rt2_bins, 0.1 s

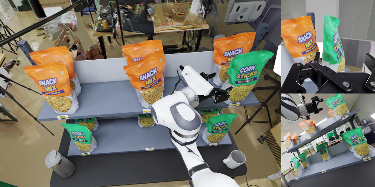R 497 -304 658, 52 -86 -1, -86 -52 -1, 88. Camera -7 -1 1182, 64 6 -77, 4 -100 -5

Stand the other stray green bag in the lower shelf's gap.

0 128 128 128 128 128 128 0
